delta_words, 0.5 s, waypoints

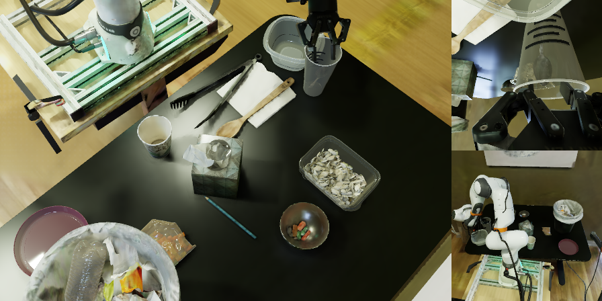R 258 1003 800, 8 68 -73, 99 0 10, 47. Camera 1168, 0 89 46, 100 0 0

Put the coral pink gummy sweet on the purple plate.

R left 3 up 37 away 8 tipaway 1 open 1
